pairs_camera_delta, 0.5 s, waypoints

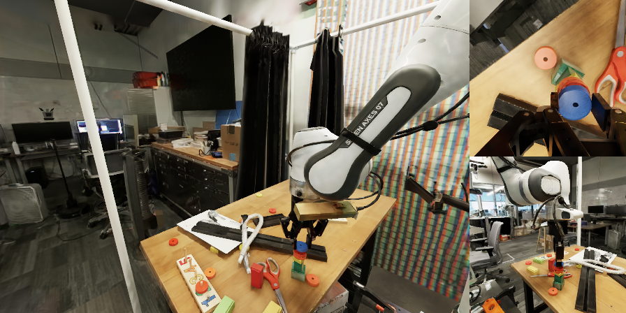R 199 263 567, 2 97 24, -100 4 -6, 36. Camera 511, -3 -97 -24

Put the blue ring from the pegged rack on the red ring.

position x=-2 y=+6 z=+1 rotation rx=-0.3 ry=+0.0 rz=-0.4 grip=-36
